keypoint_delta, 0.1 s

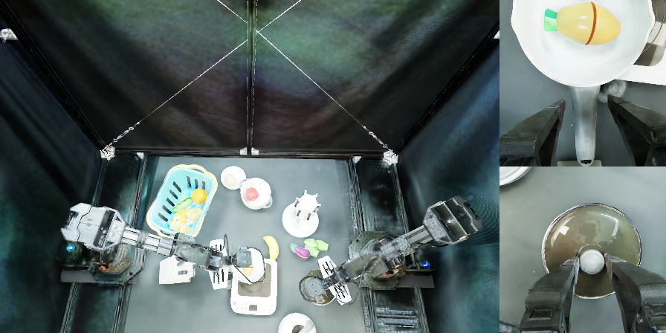R 264 1213 136, -25 96 -12, -39 1 92, 27. L -69 1176 191, 26 97 3, 12 -1 -99, 45. Camera 1240, 1 90 44, 100 -1 0

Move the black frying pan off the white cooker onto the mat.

R500500500507501483493501517 L499503500495500524501500477
